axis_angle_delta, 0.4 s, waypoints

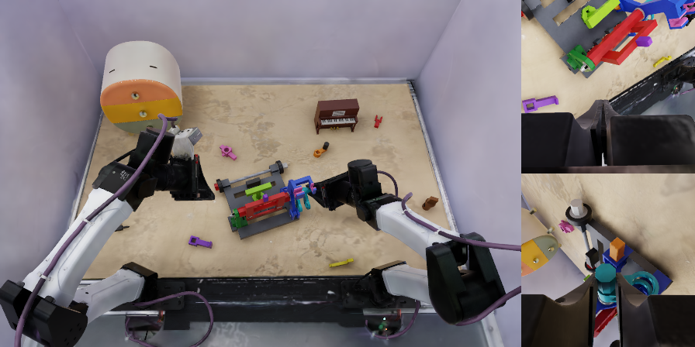R 278 -144 85, 59 42 -69, -67 -24 -71, 18. L 200 129 219, 36 -59 -72, -24 -81 54, 0. Camera -162 13 966, 49 -1 -87, -1 -100 0

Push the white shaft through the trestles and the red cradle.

right rotation: 0.24 -0.96 0.12 0.1; gripper: 0.0
left position: -2.1 2.9 -9.7; rotation: 0.38 0.77 0.51 23.4
